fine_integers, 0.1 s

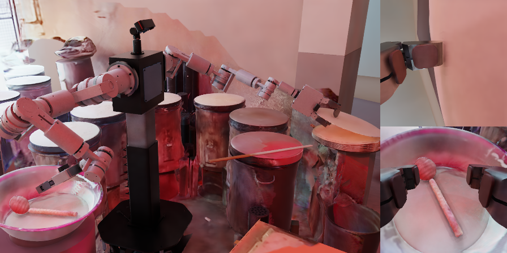R -203 -524 755, -82 18 -55, 22 98 -1, 101. L 1044 480 889, 89 5 -45, -45 -3 -89, 0. Camera 897 -1674 1569, -32 88 -34, 94 34 0
-20300,-52403,75515,-2417,-21378,-1157,10100,104441,47959,88929,-15827,14922,-9216,0

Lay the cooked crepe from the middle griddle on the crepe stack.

-20309,-52400,75529,-2416,-21375,-1159,10066,104442,47953,88931,-15823,14926,-9208,0
